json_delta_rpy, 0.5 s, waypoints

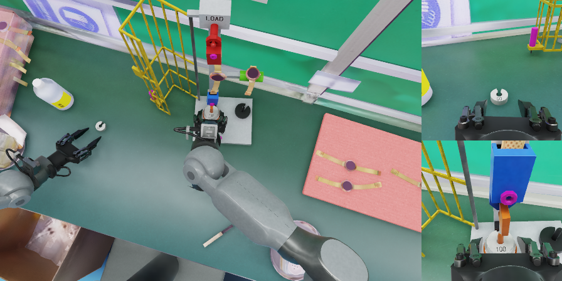R 605 -47 73, 69 16 -71, 22 -97 0, 59. L 429 319 30, 82 -27 -50, -31 -95 1, 55. Camera 295 -137 997, 23 7 -97, 28 -96 0

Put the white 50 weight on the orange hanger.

{"right": {"position": {"x": -37.2, "y": -6.6, "z": 26.2}, "rotation": {"roll": 0.0, "pitch": 0.1, "yaw": 0.1}, "grip": 0.73}, "left": {"position": {"x": 34.4, "y": -5.3, "z": -15.7}, "rotation": {"roll": 0.2, "pitch": -0.4, "yaw": 0.1}, "grip": 0.60}}
